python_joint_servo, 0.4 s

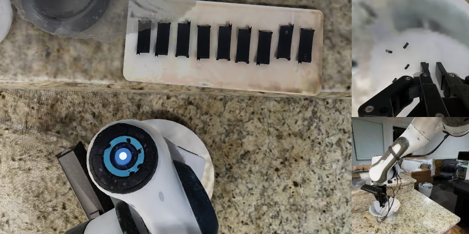R joints 18 28 8 -110 -6 138 93, 565 277 25, 0 0 -100, 88 47 0, 17. Camera 554 222 803, 12 1 -99, 3 -100 -1
arm.servo_j([0.320, 0.480, 0.143, -1.916, -0.105, 2.410, 1.616])
arm.gripper.move(0.017)

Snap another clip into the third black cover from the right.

arm.servo_j([0.332, 0.466, 0.130, -1.938, -0.094, 2.416, 1.630])
arm.gripper.move(0.016)
